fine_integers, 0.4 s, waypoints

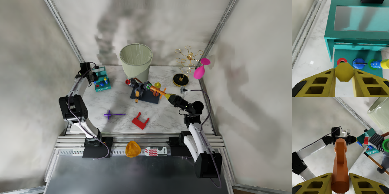R 225 -156 306, 48 87 14, 61 -22 -76, 18. L 464 399 175, 63 22 -75, 34 -94 0, 18. Camera -172 -11 952, 51 -2 -86, 0 -100 2
22472,-15618,30639,-15012,-1471,-9803,1766,46400,39862,17450,-27855,-4820,-10634,1773

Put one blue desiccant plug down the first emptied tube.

22472,-15618,30641,-15011,-1472,-9804,0,42563,33840,24739,-29276,-717,-14076,0
